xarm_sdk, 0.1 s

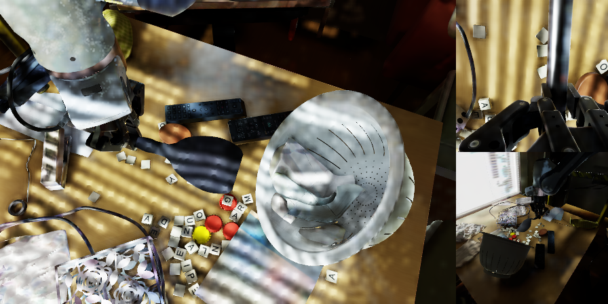R 594 -163 100, 1 -2 -100, -93 37 -1, 22. Camera 852 13 554, -45 -1 -89, 1 100 -1
arm.set_servo_cartesian([593.9, -162.5, 100.3, -179.2, -0.8, -111.8])
arm.set_gripper_position(211)

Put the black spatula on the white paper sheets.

arm.set_servo_cartesian([554.3, -207.8, 103.9, -176.4, -2.8, -132.9])
arm.set_gripper_position(2)
